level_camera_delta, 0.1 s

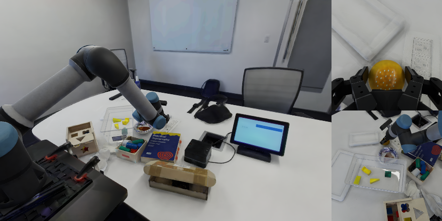R -50 626 1024, 16 87 46, 94 1 -34, 64. Camera 656, -2 47 88, 100 3 0

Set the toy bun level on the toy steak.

R494456483500484499460
